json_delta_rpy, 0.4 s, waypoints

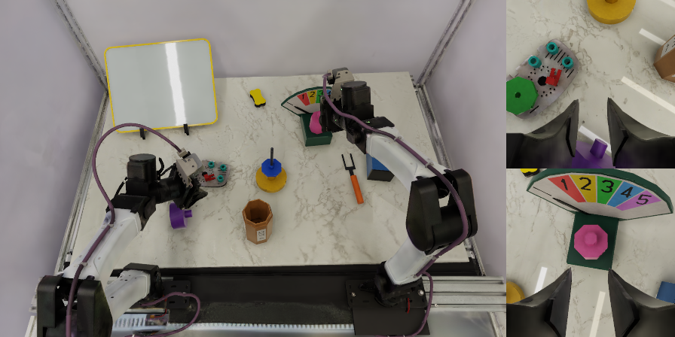R 457 -179 164, 79 22 -57, 26 -97 -1, 38. L 256 179 119, 49 -71 -50, -83 -56 -1, 29. Camera -165 11 963, 50 3 -87, 0 -100 -3

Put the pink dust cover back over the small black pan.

{"right": {"position": {"x": -29.7, "y": -9.0, "z": 1.8}, "rotation": {"roll": -0.4, "pitch": 0.5, "yaw": -0.5}}, "left": {"position": {"x": -0.1, "y": -0.1, "z": -0.2}, "rotation": {"roll": 0.0, "pitch": 0.1, "yaw": 0.1}}}
